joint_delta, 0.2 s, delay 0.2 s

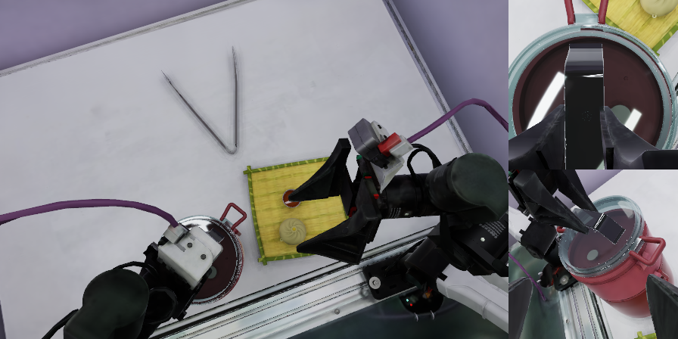R joints 23 42 33 8 -50 31, 170 -77 296, 28 96 -1, 82 -25 -52, 82. L joints -49 56 58 -44 7 7, 171 90 229, 40 -63 -67, -85 -52 -1, 24. Camera 156 -4 755, 22 -8 -97, -34 -94 0

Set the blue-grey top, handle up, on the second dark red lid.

L508499497500515507476
